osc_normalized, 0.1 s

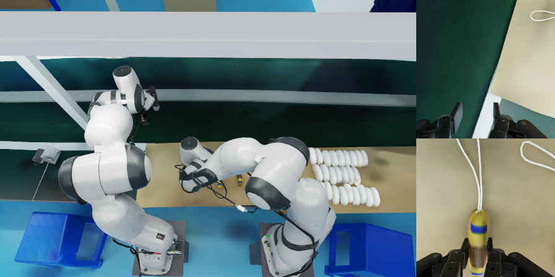R 291 135 32, -8 1 -100, 3 -100 -2, 27. L 532 375 212, 0 -1 -100, -95 -31 0, 46. Camera -98 28 1248, 45 3 -89, 2 -100 -2

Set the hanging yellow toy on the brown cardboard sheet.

[-0.002, 0.023, 0.007, 0.000, 0.000, 0.000, -0.50, 0.000, 0.000, 0.000, 0.000, 0.000, 0.000, -0.01]
